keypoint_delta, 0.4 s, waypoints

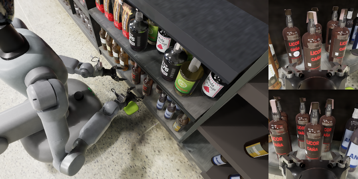R 43 1049 592, 61 43 67, 74 0 -67, 96. L -69 1055 744, 88 44 19, 21 1 -98, 96. Camera 1302, 0 87 50, 100 0 0

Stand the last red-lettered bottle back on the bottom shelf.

R501498500498498503504498497 L503494503503496497499496505
